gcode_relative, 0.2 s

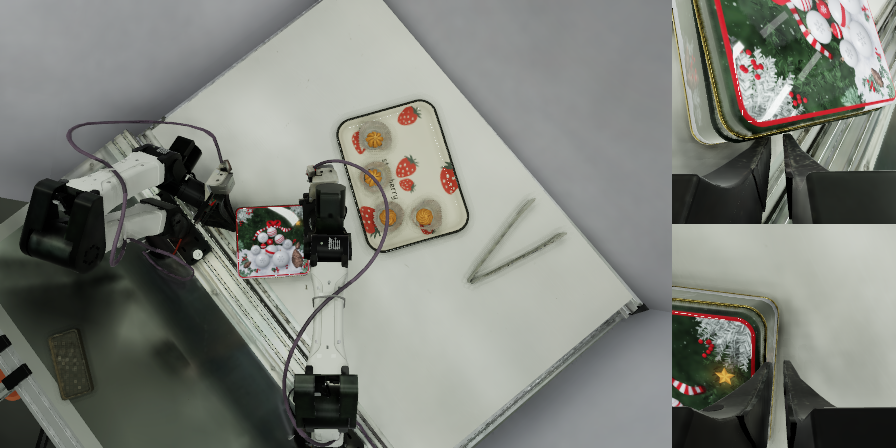R 278 102 59, 7 52 -85, 84 -49 -23, 8. L 118 214 43, 35 -85 -40, -59 -53 62, 5. Camera 268 -4 957, 5 7 -100, 78 -63 0

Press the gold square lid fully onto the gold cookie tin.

T1 G91 G1 X-1.5 Y1.0 Z-0.1 A0.0 B0.0 C0.0 S8.0
T2 G91 G1 X-0.5 Y-0.2 Z0.2 A0.0 B0.0 C0.0 S4.8
